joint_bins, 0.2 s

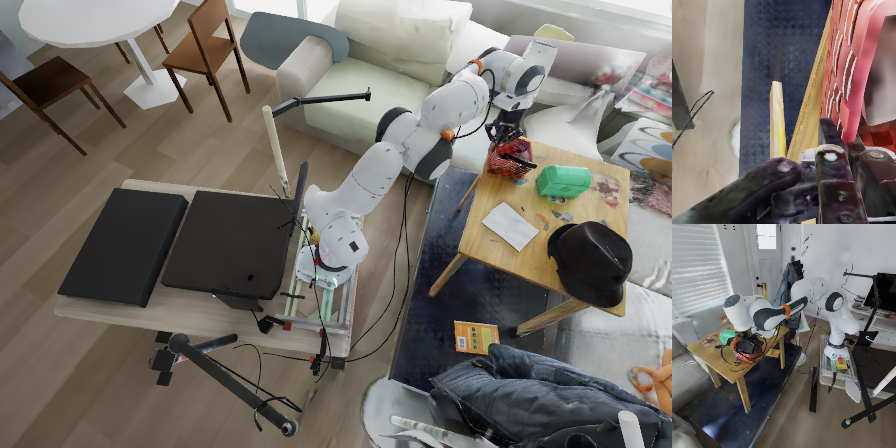R joints 41 33 5 -65 -13 86 141, 518 425 621, -1 -26 -97, 100 -8 1, 3. Camera 68 -441 1499, -7 47 -88, 99 15 0

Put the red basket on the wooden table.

128 128 128 124 128 131 128 1
